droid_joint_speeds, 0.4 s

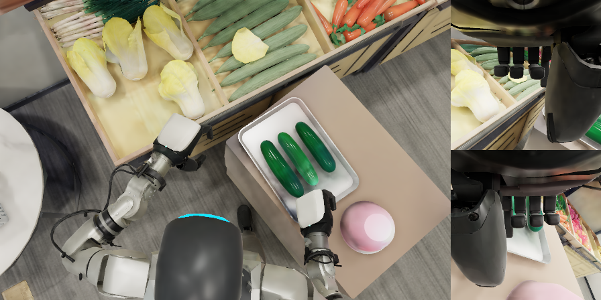R joints 33 -55 24 -16 -97 31 -4, 160 -291 329, 13 -23 -96, 88 48 1, 39, tips -58 75 182, -63 131 186, -53 90 120, -71 98 115, -89 105 108. L joints -14 48 -28 -34 34 23 -14, 291 43 442, 13 -62 -78, -91 25 -35, 44, tips -27 -72 187, -29 -133 195, -30 -90 129, -51 -94 125, -70 -100 123. Camera 105 -25 1346, 20 2 -98, 9 -100 0

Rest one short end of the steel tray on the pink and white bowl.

[-0.18, 0.13, 0.12, 0.26, 0.00, 0.01, -0.07, 0.93, 0.008, 0.033, -0.016, 0.008, -0.036, -0.020, 0.000, 0.000, 0.000, 0.000, 0.000, 0.000, 0.000, 0.000, 0.000, 0.00, 0.00, 0.00, 0.00, 0.00, 0.00, 0.00, 0.53, 0.000, 0.000, 0.000, 0.000, 0.000, 0.000, 0.000, 0.000, 0.000, 0.000, 0.000, 0.000, 0.000, 0.000, 0.000]
